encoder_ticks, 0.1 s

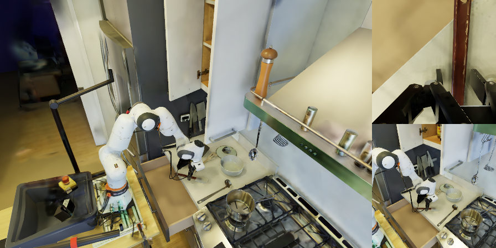R joints 7 27 -11 -129 20 147 21, 491 -30 13, -13 10 -99, 68 73 -2, 42. Camera -19 -980 1290, 36 72 -59, 89 -45 0
2127,2354,1928,576,2281,3722,2291,42

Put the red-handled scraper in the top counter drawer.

2124,2353,1930,575,2278,3722,2294,42
